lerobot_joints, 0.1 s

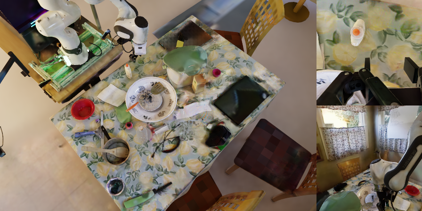R joints -5 5 35 -146 2 140 24, 344 226 192, -19 -1 -98, -9 100 1, 56. Camera 1058 -374 1369, -29 33 -90, 75 66 0
{"j1.pos": -5.0, "j2.pos": 5.4, "j3.pos": 35.4, "j4.pos": -145.7, "j5.pos": 2.3, "j6.pos": 140.3, "j7.pos": 24.2, "grip.pos": 63}

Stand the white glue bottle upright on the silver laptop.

{"j1.pos": -6.3, "j2.pos": -0.6, "j3.pos": 34.5, "j4.pos": -152.6, "j5.pos": 7.2, "j6.pos": 142.8, "j7.pos": 25.1, "grip.pos": 64}
